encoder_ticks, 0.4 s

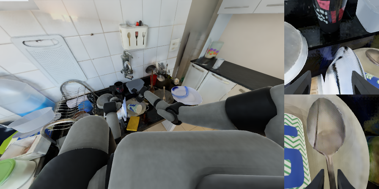R joints -17 -23 -23 -54 -38 49 -34, 584 114 -13, 28 33 -90, 80 -60 3, 15. L joints 26 3 11 -145 -4 64 -8, 503 276 127, 81 12 -57, 15 -99 1, 45. Torso joints 709. Base. Camera 62 59 609, 70 2 -72, -1 -100 -4
1852,1787,1782,1436,1617,2610,1658,15,2342,2082,2171,398,2008,2775,1959,45,709,0,0,2048

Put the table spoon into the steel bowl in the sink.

1848,1751,1841,1525,1584,2557,1670,0,2342,2082,2171,398,2008,2775,1959,46,709,0,0,2048
